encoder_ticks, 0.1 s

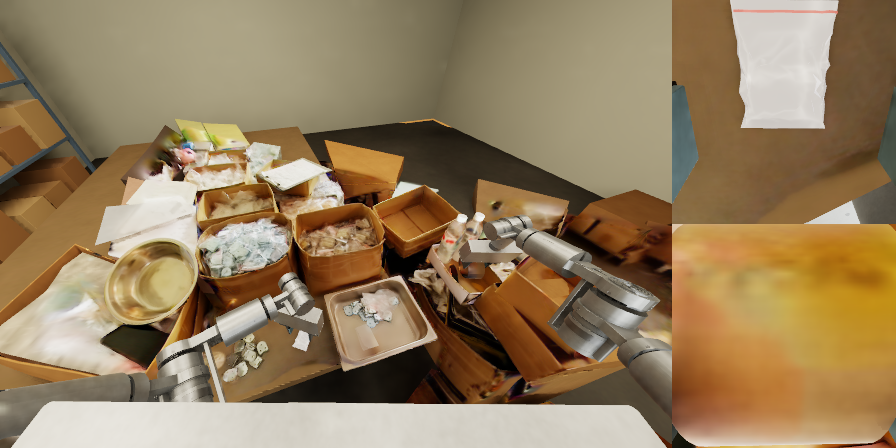R joints 159 -73 13 26 68 -58 -165, 620 -503 168, 31 -6 -95, -6 -100 5, 58. L joints -115 -111 142 -54 -8 85 -36, 413 123 68, 1 0 -100, -31 -95 0, 66. Torso joints 74. Base. Camera 72 -1 835, 76 1 -65, 1 -100 -1
3856,1213,2196,2339,2818,1392,169,58,736,789,3669,1438,1956,3010,1635,66,74,0,0,2048

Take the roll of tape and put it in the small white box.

3857,1212,2196,2333,2818,1392,169,75,736,788,3669,1451,1955,2998,1635,66,74,0,0,2048
